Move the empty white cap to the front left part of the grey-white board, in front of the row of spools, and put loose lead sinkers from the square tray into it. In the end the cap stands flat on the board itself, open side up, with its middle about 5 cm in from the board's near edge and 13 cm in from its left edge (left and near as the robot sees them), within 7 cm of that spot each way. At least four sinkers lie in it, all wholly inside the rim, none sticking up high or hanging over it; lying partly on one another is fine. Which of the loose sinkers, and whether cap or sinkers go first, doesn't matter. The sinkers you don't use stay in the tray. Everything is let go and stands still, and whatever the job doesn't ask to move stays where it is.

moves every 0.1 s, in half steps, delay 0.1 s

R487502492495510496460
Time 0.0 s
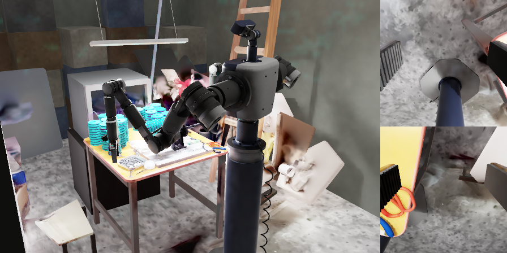C520 R540696797501600497564501577074e597662782 L415685624503600495491505599075e463659617

R475502483488518494460
R444504464473536487460
R420506449461552481471
R402504435455560479490
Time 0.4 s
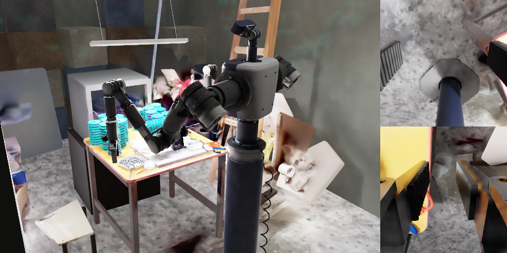C520 R534698793508598483580503560022e587659779 L415685624503600495491505599075e463659617

R398506433452566476500
R406512430459556481500
R415516429465544486500
R428526429481522494500
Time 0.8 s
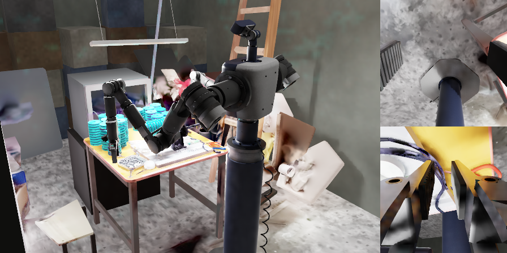C520 R516702780509587452598500518016e568650772 L415685624503600495491505599075e463659617

R436530430493504500500
R455526446
R473518460
R485508479
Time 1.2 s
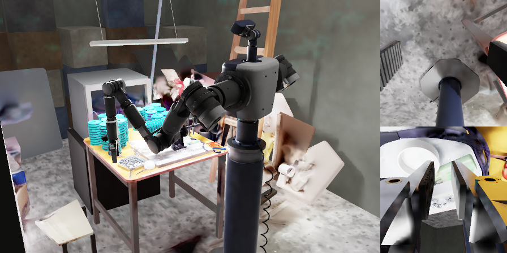C520 R504707769507584446599499511016e561648766 L415685624503600495491505599075e463659617

R493500490
R498498497
hold
R497498500
R496498498
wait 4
R502512493
R504526485
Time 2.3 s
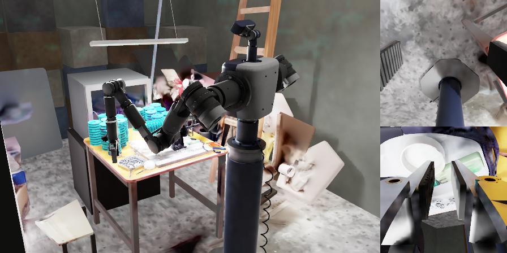C520 R503708767507584446599499511016e561649765 L415685624503600495491505599075e463659617

R504532485
R502532486
R501518492500498500495
R502506496500498500495
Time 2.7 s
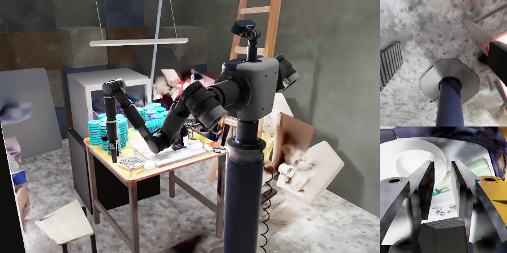C520 R504714765506584446599500511016e562651763 L415685624503600495491505599075e463659617

R500500500500500500494
R500500500498500501495
R500500500500500500495
R500500500500500500495
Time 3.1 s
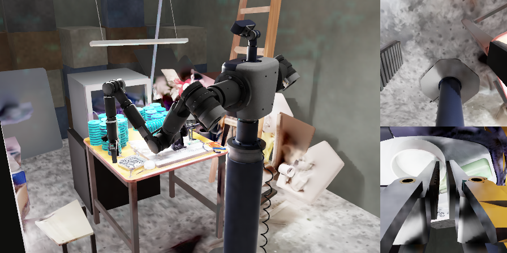C520 R504714764507584446599500512005e562652763 L415685624503600495491505599075e463659617

hold
hold
hold
R500500500500500500507
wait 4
R511494502500512500500
R524486502500524500500
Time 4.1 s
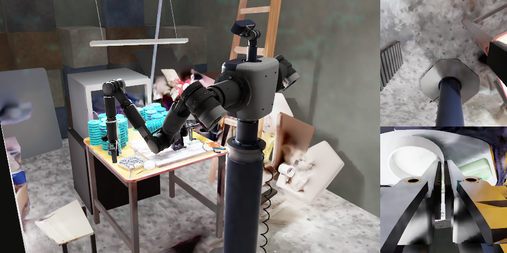C520 R504714764506584446599500510002e563654762 L415685624503600495491505599075e463659617

R553482501500550500500
R576474498500574500500
R603486481500538500500
R617494463500496500500
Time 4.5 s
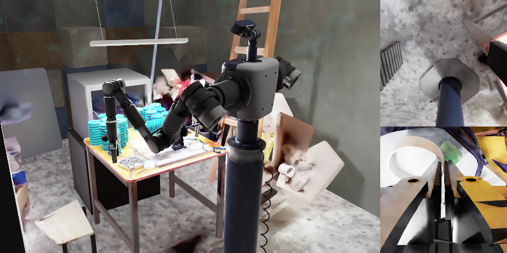C520 R516709764487584447597500475002e575668755 L415685624503600495491505599075e464659617

R609500449502478499500 L502504513500510500460
R599504439502470499500 L503506528500518500460
R555506420500484500500 L507514557502538499460e503506498
R512504409500500500500 L512522580503556500477e504508495
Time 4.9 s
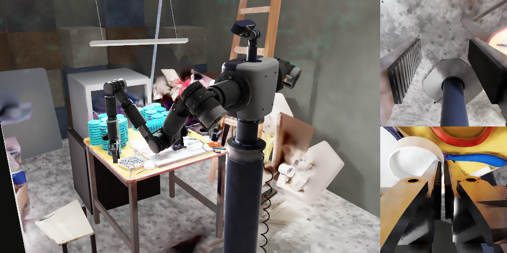C520 R537707751494584446599500489002e585678746 L416686632503600496507504600026e464659618

R465502396500508500500e498518427 L513526592501568502500
R436500393500514500500e488508427 L515528601503572500500
R419500398498516501500 L516528605502572499500
R410498405498518501500 L517528607502574499500e476490495
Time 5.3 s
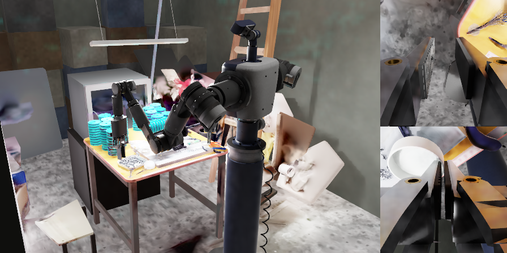C520 R528708733490584447598500480002e585681733 L418691649501600497550502586020e464660618

R400496415498530501500 L516526605503574500500e464484489
R393496423498540501500e486494434 L508528598501574502500
R389496430497542502500e492494446 L510528594501570502500
R390500442500540503500 L511526586501564502500
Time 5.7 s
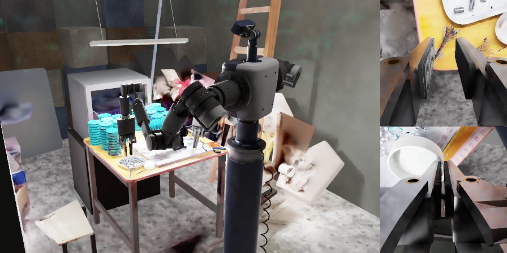C520 R506708717476584452589500455002e580679718 L422698672501600500589500546020e460656618

R398500446498538501500 L510542557501538502500e471484491
R408500446498534501500e491488462 L509558528500514500500e476500478
R441512461498518501500e506502501 L501550504
R475526479 L502538499
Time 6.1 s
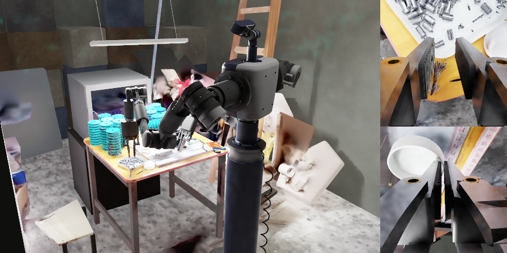C520 R486709707463584460574500433002e578677708 L424706684500600501597500523020e456654617

R492518496 L502520499
R500504497e504504512 L502508499e491500492
Re504504512 Le490498493
L498500497
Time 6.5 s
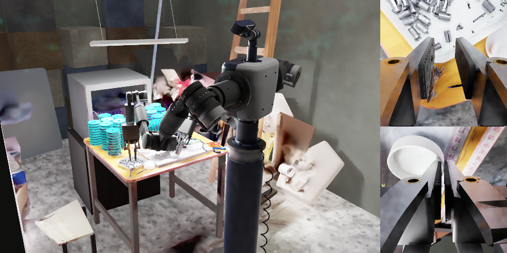C520 R484712706463584460574500433002e579677709 L425710683501600501597499523020e456655616

hold
hold
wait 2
R500508500 L501510504500500500495
R500514500 L502522509500500500495
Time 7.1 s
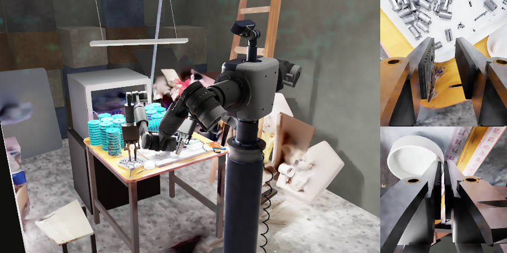C520 R484712706463584460574500433002e580678710 L425711683500600500597499523020e455655616

R500518500e517512537 L505540514
R500518500e521514549 L509550516e494502492
R505516506 L508542507e488500487
R502506503 L498528497
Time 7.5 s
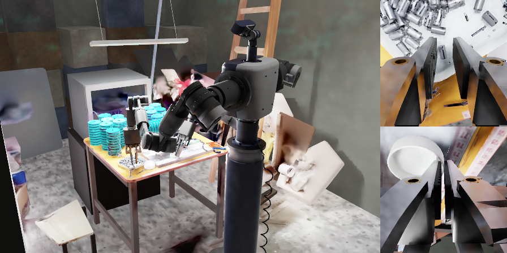C520 R483714705463584460574501433002e582680716 L426718687500600501597499523016e455655615

R501502502500502500514e511506542 L498514497498500501495
R501502502500502500511e514506552 L500506500498500501495
R506508508503498498508 L500502500500500500495e483492490
L500502500500500500495e480492487
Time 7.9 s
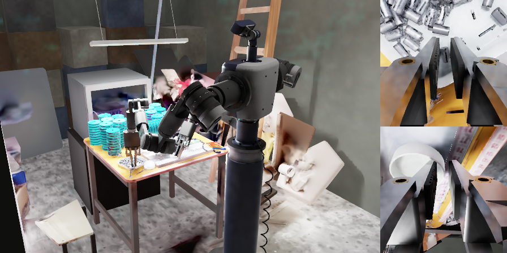C520 R484715706463584460574501432011e584681721 L426721687500600500597500523011e454655614

R499498496e507502532 L494500495498500501495
Re508502534 L499500498500500500495
R502502503 L501500502500500500495
L500500500500500500495
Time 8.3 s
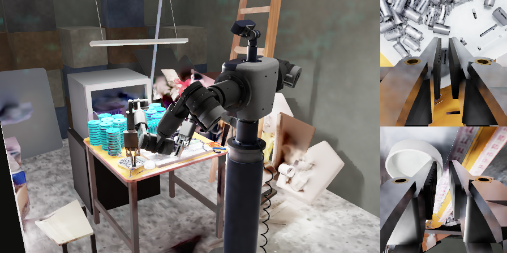C520 R484715706463584460574501433011e585681724 L425721686500600500597500523007e453655613

L500500500500500500508
hold
hold
hold
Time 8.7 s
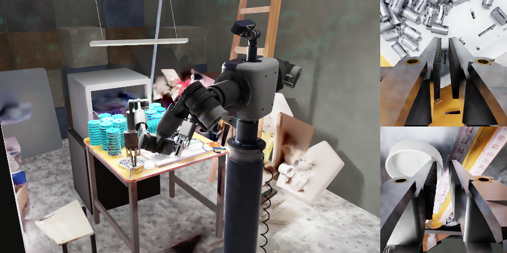C520 R484715706463584460574500433011e585681725 L426721686500600500597500523007e452654613

hold
hold
R501484502 L500484500
R501466502 L500470500
R526450511500488500500 L517456503503498500500
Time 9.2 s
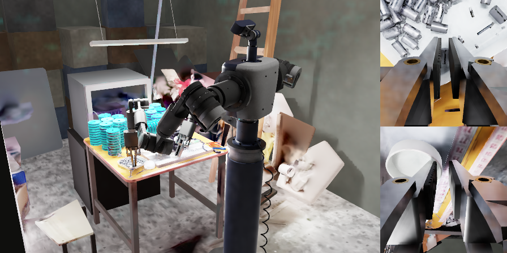C520 R484714706464584460574500432011e584680726 L426720686500600500597500523007e452654613

R551440522501476502500e496490572 L532446503504496502500
R576440538501466502500e507490594 L569456509505492504500e513516498
R598450552503458500500 L598470512507488502500e526528498
R596452553501460502500 L613480518507490502500
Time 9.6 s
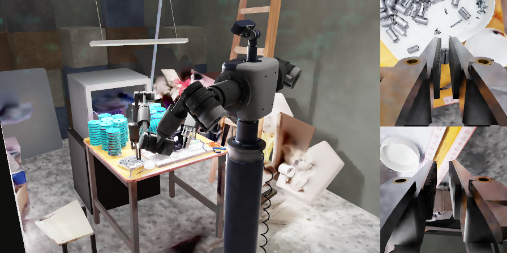C520 R498702709473584452586499449011e584678738 L435710687498600502596501529007e454655614

R591454549501462502500 L617482530507488502500
R562466536503474500500 L616488553508488501500
R536480525503484500500 L610494568510488503500e545500541
R517490510501492502500 L600500578508488504500e537486547
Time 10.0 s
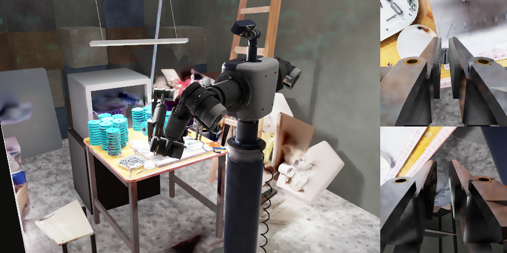C520 R514694717485584448596499471011e585676750 L457706695495600507592502540007e465660619

R504498505 L587502580505490504500
Re506496518 L569506566504492502500
Re507494520 L551512549504494502500
L529522526e503496508
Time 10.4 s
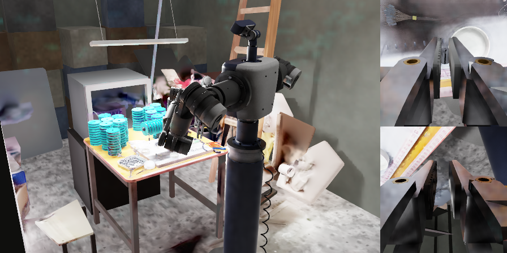C520 R515693718485584448596500474011e586675752 L473707710492599511588502547007e473658628

L510530507e487500492
L496520498
L498506497
L500500500
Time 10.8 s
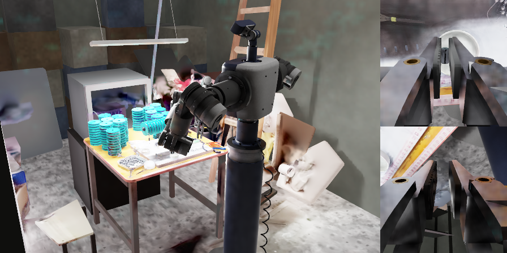C520 R515693718485584448596500473011e586675753 L476712711492599512588502548007e473658628

hold
L500504497
L501506494
L502504496500500500518
L500502497500500500518
L499500498500500500513
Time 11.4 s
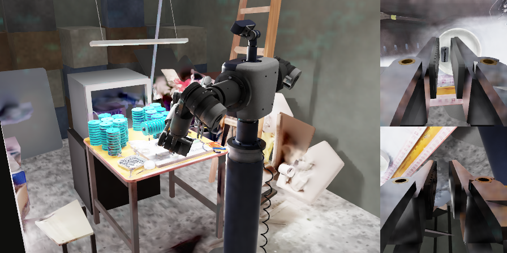C520 R515693718486584448596500474011e586675754 L476712711492599512588502548016e473658627

hold
hold
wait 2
L499486498
L498470497
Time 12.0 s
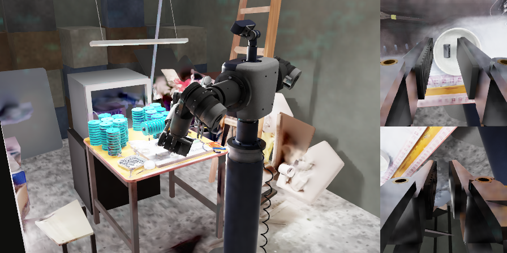C520 R515693718486584448596500474011e586675754 L476712711492599511588502548023e472658627

L477468479499492498500
L456472461498486497500e463494480
L432484436495478494500e449502461
L411492419495472494500
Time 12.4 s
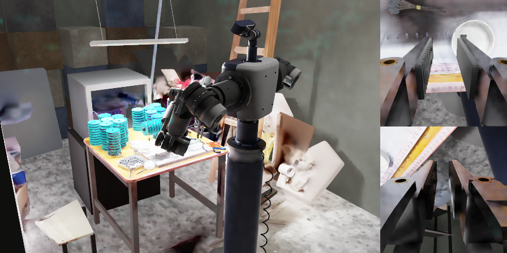C520 R515693718486584448596500474011e586675754 L471707704493599509584501554023e468658625

L397496432495468494500
L394498447492468493500
L389496488492470493500e443452497
L389496522494470495500e444426519
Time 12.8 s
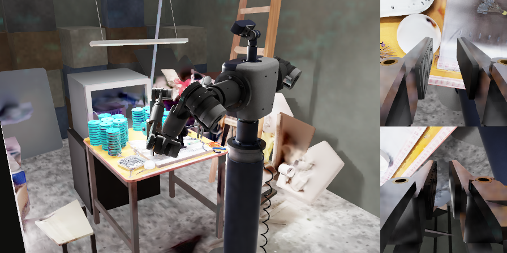C520 R515693718486584448596500474011e586675754 L451706693498600504571499571023e459656618

L412502525496478498500
L443512517496486498500
L476526508499494498500
L494532499
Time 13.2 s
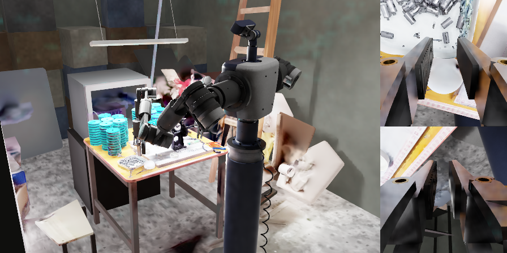C520 R515693718486584448596500474011e586675754 L435709696499600500560500580023e452647621

L502520496e489500488
L500508497e487492492
L495500496
hold
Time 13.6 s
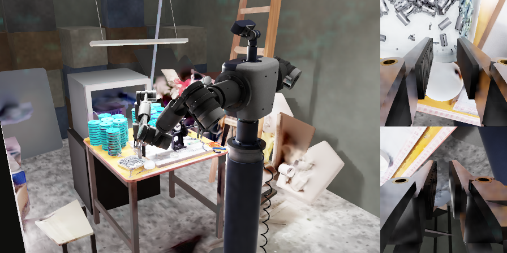C520 R515693718486584448596500474011e586675754 L435712696500600500560500580023e451647620

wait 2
L500510500500500500495
L502520499500500500495
L502534496500500500495
L502544496
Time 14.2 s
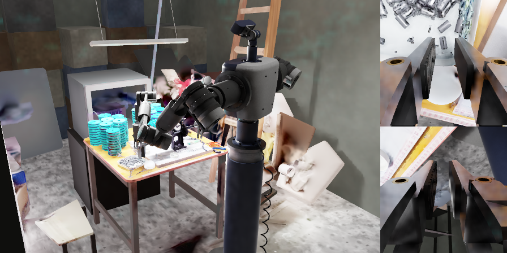C520 R515693718486584448596500474011e586675754 L435714697500600501560499580019e451648619

L501536494e491500492
L500526497e487494492
L495512496498500501495
L499502498498498501495
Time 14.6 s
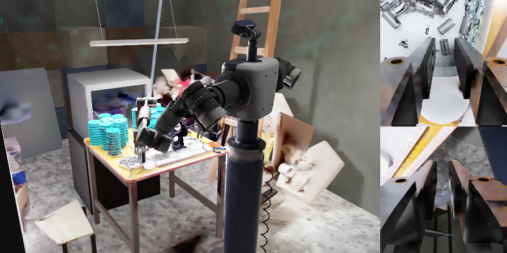C520 R515693718486584448596500474011e586675754 L435721696500600501560499580018e450649617

L500502500500498500495
L500502500500500500495
L500500497500500500495
L500500500500500500495e492492499
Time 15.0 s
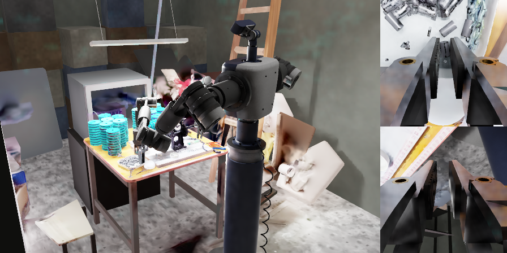C520 R515693718486584448596500474011e586675754 L435721696499600501559500581009e450648617

L500502500500500500495e493492500
L496500498500500500495
L500500500500500500495
L502500499500500500508
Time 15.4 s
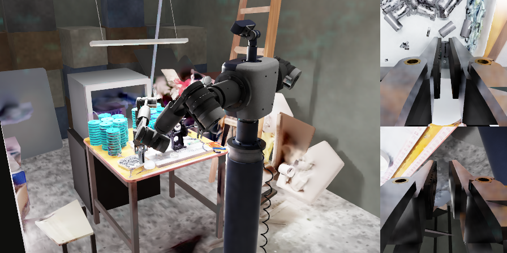C520 R515693718486584448596500474011e586675754 L435721696500600501559500581007e449648617

hold
L500484500
L500466500
L519454496500486500500
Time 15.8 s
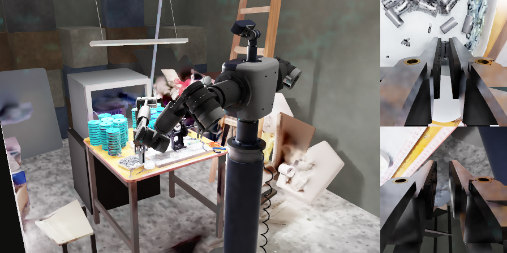C520 R515693718486584448596500474011e586675754 L436720695500600500559500581007e449648617

L538444494500472500500
L577454493500448500500
L608466495502426499500
L625484522502422499500
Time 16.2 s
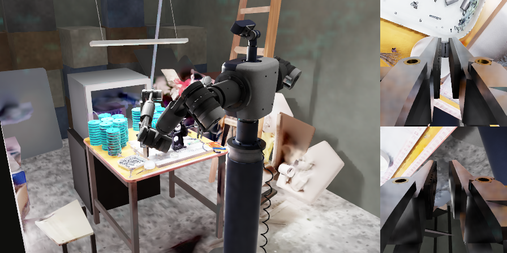C520 R515693718486584448596500474011e586675754 L445709693499600499529501596007e453650619

L625496547502422499500e577520550
L625498562503424498500e576502556
L615500562502424499495
L595506551500440497495
